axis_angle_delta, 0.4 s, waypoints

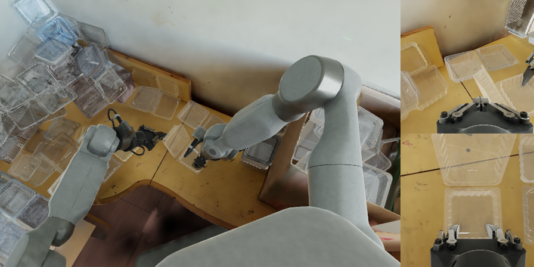R 469 -145 14, 21 15 -97, 57 -82 0, 54. L 582 -57 84, 18 -72 -67, -97 -23 -1, 0. Camera 99 -9 1080, 40 -15 -90, -35 -94 0

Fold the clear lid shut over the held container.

right position: -0.2 0.0 -0.2; rotation: -0.40 0.90 0.18 0.2; gripper: 5.4
left position: -4.4 -3.1 2.4; rotation: -0.81 -0.15 -0.56 0.5
